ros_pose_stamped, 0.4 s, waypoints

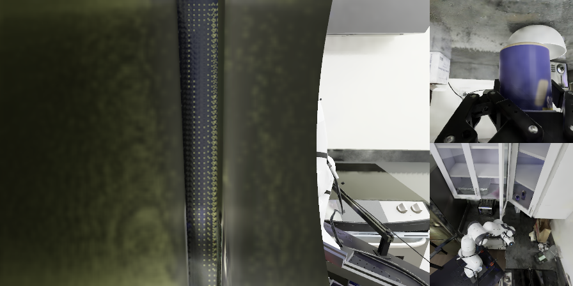R 551 81 168, 45 74 -50, -86 51 -2, 68. Camera -346 808 785, 69 -64 -34, -68 -74 0
pose: {position: {x: 0.5512, y: 0.0809, z: 0.1681}, orientation: {x: -0.431, y: 0.749, z: 0.243, w: 0.440}}
gripper: {position: 0.0684}

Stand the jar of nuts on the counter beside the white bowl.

pose: {position: {x: 0.5793, y: 0.0865, z: 0.1041}, orientation: {x: -0.469, y: 0.728, z: 0.271, w: 0.420}}
gripper: {position: 0.0290}
